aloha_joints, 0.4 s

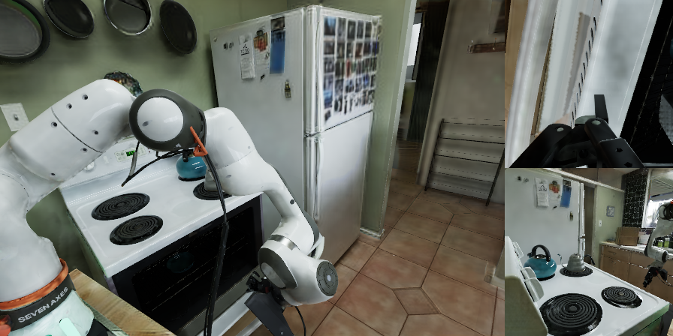R joints -36 59 -13 -103 57 114 -92, 393 -263 -120, 18 69 -70, -5 71 70, 43. Camera -77 -600 545, 78 51 -37, 52 -85 -8
[-0.625, 1.029, -0.229, -1.791, 0.995, 1.986, -1.597, 0.49]

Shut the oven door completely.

[-0.729, 1.314, -0.231, -1.487, 0.982, 1.902, -1.421, 0.49]
